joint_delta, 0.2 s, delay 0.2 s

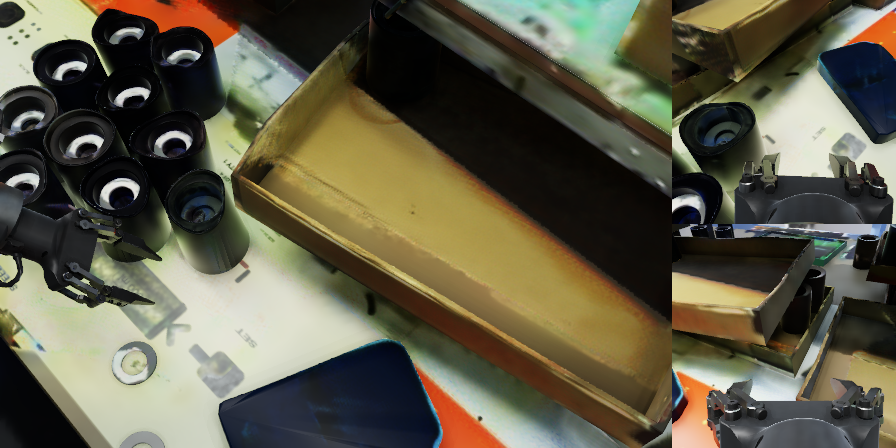R joints 78 -48 -106 108 31 -33 -46, 405 -447 184, 73 31 -61, 37 -93 -3, 89. L joints 14 -7 64 -126 -52 16 -3, 317 158 112, 42 -54 -73, -79 -61 -1, 57. Camera 199 -221 816, 39 31 -87, 63 -78 0

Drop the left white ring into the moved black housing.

L545439519532660588596518
